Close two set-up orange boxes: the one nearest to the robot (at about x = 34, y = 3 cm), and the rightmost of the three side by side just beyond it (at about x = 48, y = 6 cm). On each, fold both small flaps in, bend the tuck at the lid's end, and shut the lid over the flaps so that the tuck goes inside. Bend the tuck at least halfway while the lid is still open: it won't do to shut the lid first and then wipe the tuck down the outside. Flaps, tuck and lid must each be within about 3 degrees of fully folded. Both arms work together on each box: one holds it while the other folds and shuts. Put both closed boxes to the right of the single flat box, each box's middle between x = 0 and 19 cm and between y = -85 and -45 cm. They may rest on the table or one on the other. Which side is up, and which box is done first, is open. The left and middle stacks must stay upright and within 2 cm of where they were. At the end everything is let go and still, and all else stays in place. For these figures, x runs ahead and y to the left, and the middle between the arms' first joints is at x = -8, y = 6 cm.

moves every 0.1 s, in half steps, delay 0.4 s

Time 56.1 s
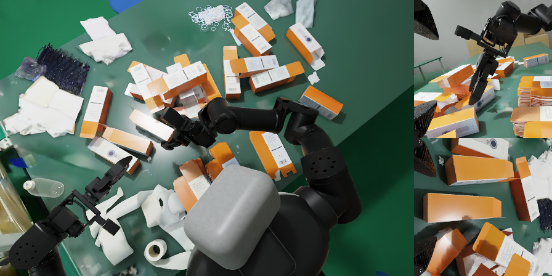C573 R458744335444577531549500587092e574694320 L439703299559531575463592492093e419685178

R492528508500502500484
R490528502500500500492
R494522499
R494522498
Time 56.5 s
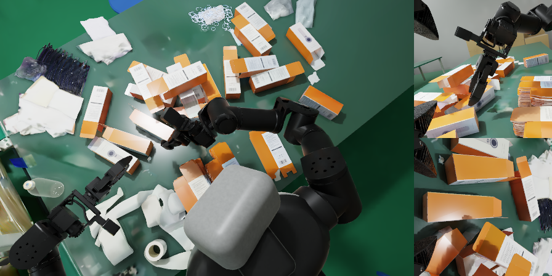C573 R457745336444577531548500587086e574694320 L439703299559531575463592492093e419685178

R494524499
R495532496
R495532496
R493530495
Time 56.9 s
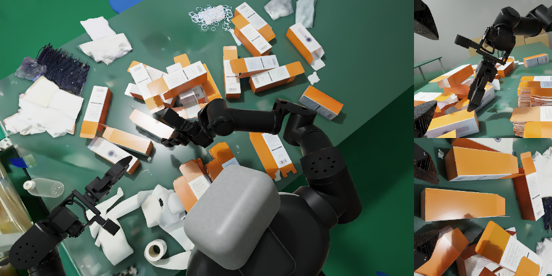C573 R456750337444577532549499587074e574694319 L439703299559531575463592492093e419685178

R493528495
R494528498
R494532498
R494532498
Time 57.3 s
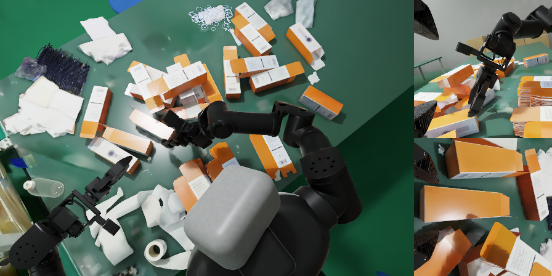C573 R456756338444577532549499587074e573696318 L439703299559531575463592492093e419685178

R495530496
R496516494498500499472
R498506495498500499472
R496500494499500502477
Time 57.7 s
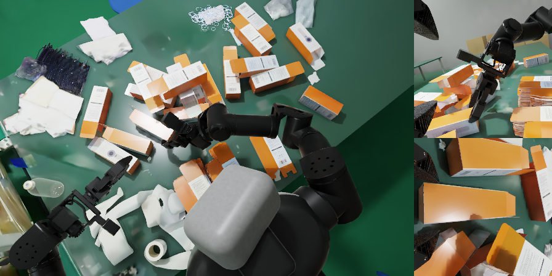C573 R455761338444577532549499587074e573697317 L439703299559531575463592492093e419685178

R496498498500500500487
R499498497500500500487
R498498499500500500487
R496476498499488502490
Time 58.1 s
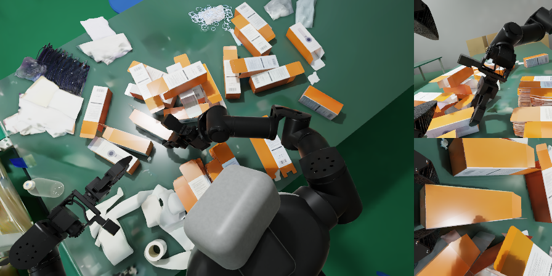C573 R455764338444577531549500587060e572697316 L439703299559531575463592492093e419685178

R498454499499476502490
R501438509504472502490
R499438508504472500490
R504426500502482501490
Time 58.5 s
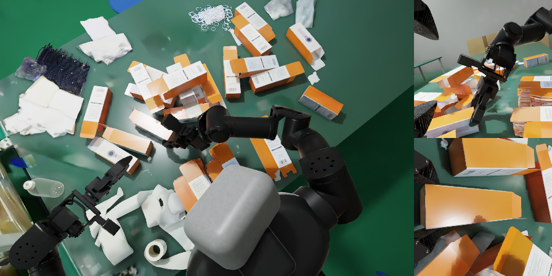C573 R454764337444577530547500588060e572696317 L439703299559531575463592492093e419685178

R512408498501492503490
R515424500504484506490
R514448508506472511490
R521470513506468511490
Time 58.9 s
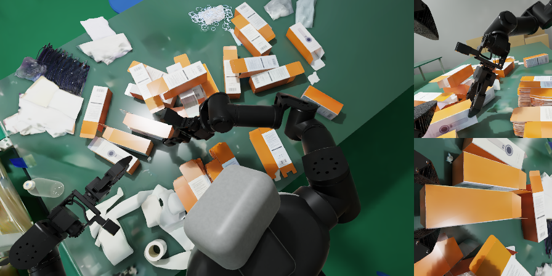C573 R454753336439577519530501595060e575690323 L439703299559531575463592492093e419685178

R521476511506466511490
R522478509507466509490
R521478511507466509490
R519478510506466511490
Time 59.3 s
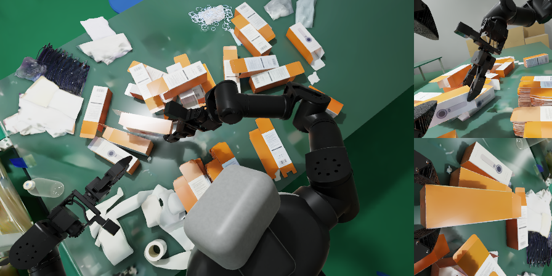C573 R457740336432573510515501599060e581683328 L439703299559531575463592492093e419685178

R522480514506468511490
R523482512507468509490
R521480511506466511490
R521480513504466510490
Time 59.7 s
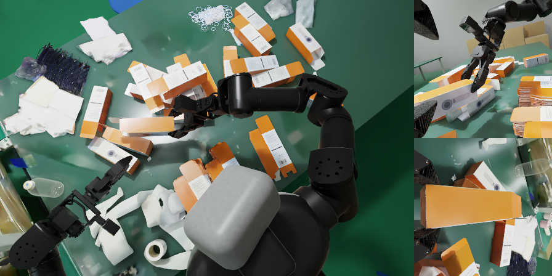C573 R460735336426566494489497599060e589675330 L439703299559531575463592492093e419685178

R523482516505468509490
R520480515506468511490
R520480515506468511490
R518482514504468510490
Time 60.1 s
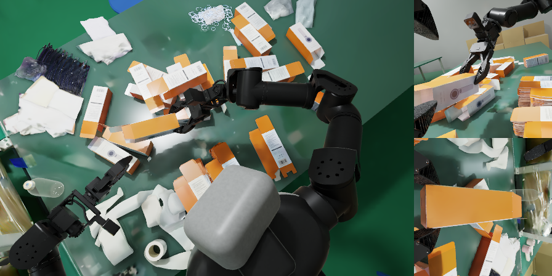C573 R463730337424560477465491593060e594672330 L439703299559531575463592492093e419685178

R514478513504468510490
R515478515504468510490
R513474514505468513490
R505484513503482508490
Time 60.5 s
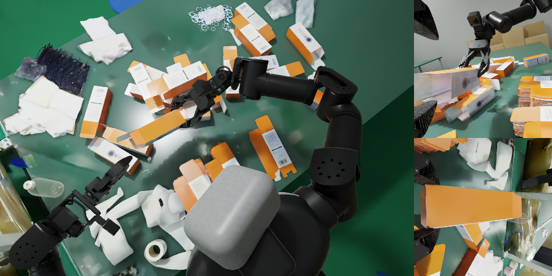C573 R468725338427555460444485581060e593671331 L439703299559531575463592492093e419685178

R498494510
hold
hold
hold
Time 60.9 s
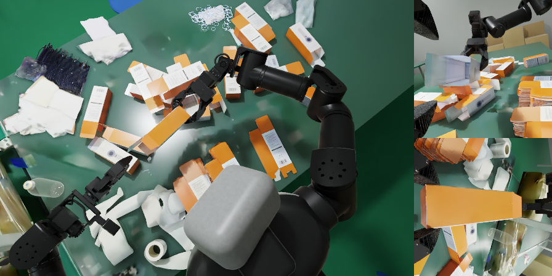C573 R472721340434551445428478566060e587673332 L439703299559531575463592492093e419685178

L509502508
L517506516
L524508521500498500500
L522508520
L524510519
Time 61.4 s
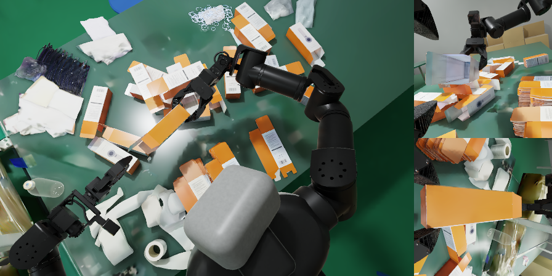C573 R471721341434551445428477565060e586673332 L439703299558531575463592491093e419685178

L521512518
L521506518
L519506517
L517506516
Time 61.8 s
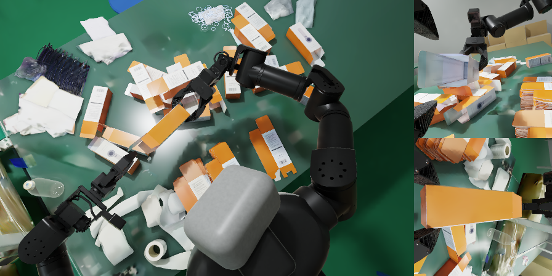C573 R471720341434551445428477565060e585673332 L442704303557531576463592491093e420688179

L515506515
L513504514
L514504513499498502500
L512504512
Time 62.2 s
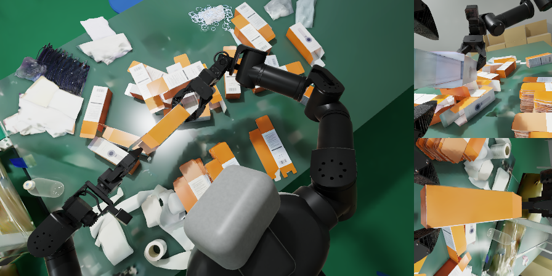C573 R471720341434551445428477565060e585673332 L446706306557531576463592491093e422690182

L514506508
L512508507
L508504506
L507502505500500500460
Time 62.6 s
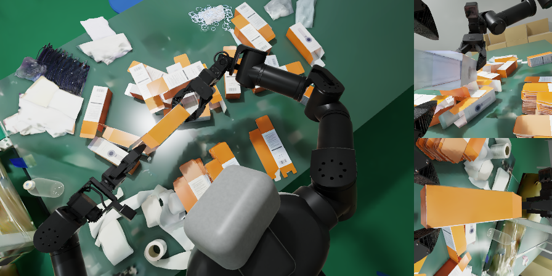C573 R471720341434551445428477565060e585673332 L448706309557531576462592491093e423692184

L503502503500500500460
L505502504500500500460
L504502506500500500460
L506502507500500500468
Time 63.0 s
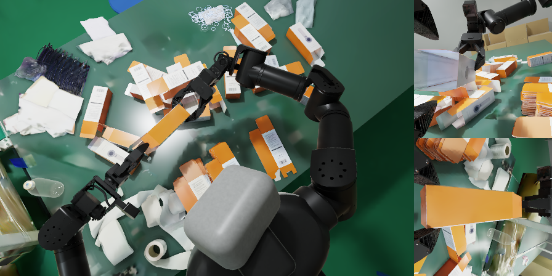C573 R471720341434551445428477565060e585673332 L450707310557531576462592490091e423693184

L504504506500500500478
L502504505500500500489
L502502505
L505502504
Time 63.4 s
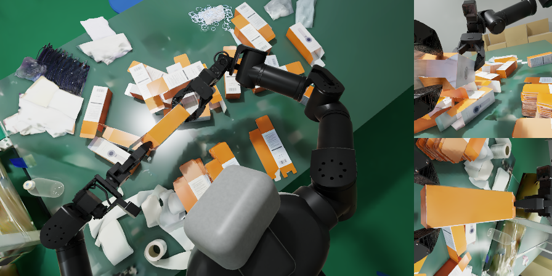C573 R471720341434551445428477565060e585673332 L451707311557531576462592491041e424693185

L503502503
L503502503
L502502505
L502504505
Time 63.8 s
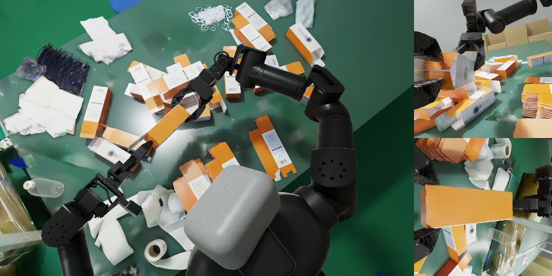C573 R471720341434551445428477565060e585673332 L451708312557531576462592491025e424694186

L502504505
L503504503
L505502504
L504504506
